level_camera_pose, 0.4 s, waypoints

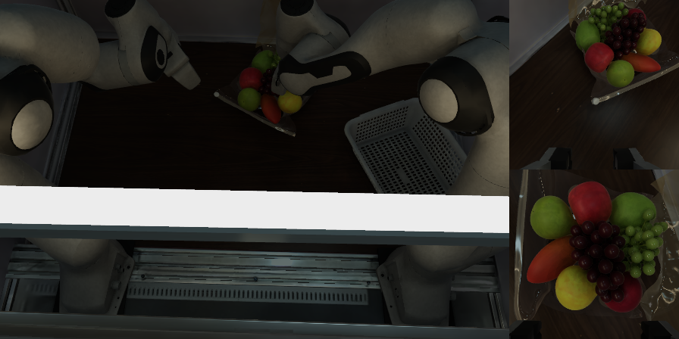R 123 962 784, 7 98 17, 43 -19 88, 64. L -164 916 754, 31 93 22, 57 0 -82, 27. Camera 1150, 2 89 45, 100 -2 0
R531741446507598517543481588064 L459729438531593522557500418027

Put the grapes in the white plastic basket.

R530742448509598518542480589063 L458729437531593521557500418028
